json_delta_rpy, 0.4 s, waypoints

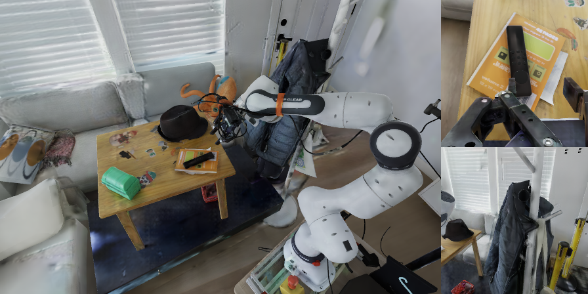R 534 62 681, 27 61 -74, 96 -25 14, 57. Camera -38 477 1400, 53 -41 -74, -62 -79 0

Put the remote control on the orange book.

{"done": true}
